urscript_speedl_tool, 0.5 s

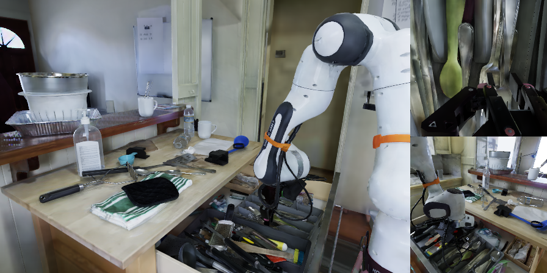R 251 572 825, -1 100 0, -60 0 -80, 27. Camera 430, 0 28 96, 100 -1 0

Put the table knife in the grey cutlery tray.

speedl(in_tool([0.000, 0.001, -0.001, 0.00, 0.00, 0.00]), a=5)
rq_move(173)
